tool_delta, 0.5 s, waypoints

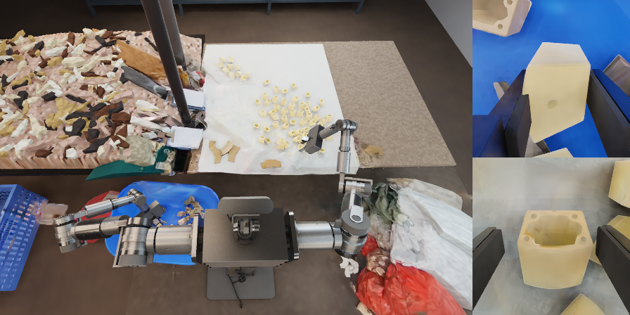R 393 1230 736, -40 91 13, 30 0 95, 50. L -472 1461 316, 25 90 -35, -70 -9 -71, 26. Camera 1518, 0 88 47, 100 0 0

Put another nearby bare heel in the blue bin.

R499500509500500500476 L498502507500501501519
